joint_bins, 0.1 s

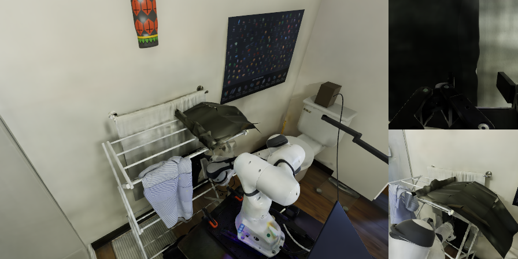R joints 87 -99 -138 -119 -50 213 36, 568 -202 -81, 92 11 -37, 38 -9 92, 55. Camera -177 556 964, 56 -57 -60, -71 -70 0

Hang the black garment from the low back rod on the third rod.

128 128 128 128 127 128 129 166
